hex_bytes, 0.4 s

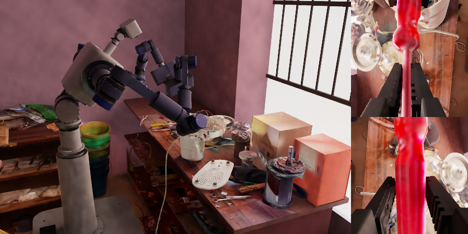R 28 523 1770, 6 80 60, 87 -34 36, 24. L -10 502 1838, 45 88 -17, -85 36 -39, 7. Camera 849, 0 34 94, 100 0 0

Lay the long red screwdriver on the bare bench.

7CC82E8037F68097FC6D47FD7FF80A7FA7FD80BFFF
